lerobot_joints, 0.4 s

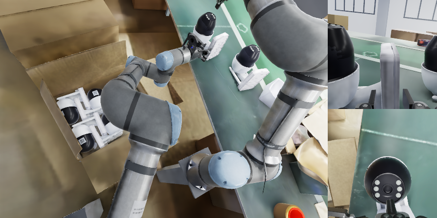R joints -107 -126 -55 -90 90 -19, 665 -626 235, 0 0 -100, 2 -100 0, 0. L joints -129 -165 -51 24 50 0, 539 -565 98, 17 -97 -16, -97 -19 13, 38. Camera 123 54 727, 25 -36 -90, -41 -88 24
{"right_j1.pos": -107.4, "right_j2.pos": -125.7, "right_j3.pos": -54.8, "right_j4.pos": -89.6, "right_j5.pos": 90.2, "right_j6.pos": -19.3, "right_grip.pos": 0, "left_j1.pos": -129.3, "left_j2.pos": -165.1, "left_j3.pos": -51.1, "left_j4.pos": 23.6, "left_j5.pos": 50.1, "left_j6.pos": 0.0, "left_grip.pos": 43}

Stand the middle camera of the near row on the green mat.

{"right_j1.pos": -107.4, "right_j2.pos": -125.7, "right_j3.pos": -54.8, "right_j4.pos": -89.6, "right_j5.pos": 90.2, "right_j6.pos": -19.3, "right_grip.pos": 0, "left_j1.pos": -128.0, "left_j2.pos": -153.8, "left_j3.pos": -67.6, "left_j4.pos": 14.0, "left_j5.pos": 54.8, "left_j6.pos": -6.3, "left_grip.pos": 43}
